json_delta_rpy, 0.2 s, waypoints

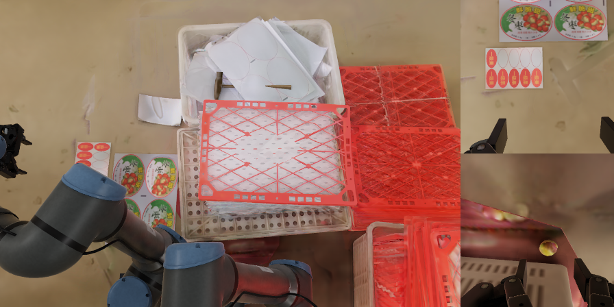R 190 79 68, 43 5 -90, -31 94 -10, 49. L 306 657 322, 6 -25 -97, -97 -23 0, 87. Camera 49 -41 1588, 32 8 -94, 25 -97 0

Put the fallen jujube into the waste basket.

{"right": {"position": {"x": 9.6, "y": 1.5, "z": -23.9}, "rotation": {"roll": -0.5, "pitch": -0.1, "yaw": 0.0}, "grip": 0.46}, "left": {"position": {"x": 0.1, "y": 0.0, "z": 0.0}, "rotation": {"roll": 0.1, "pitch": 0.0, "yaw": 0.0}, "grip": 1.00}}
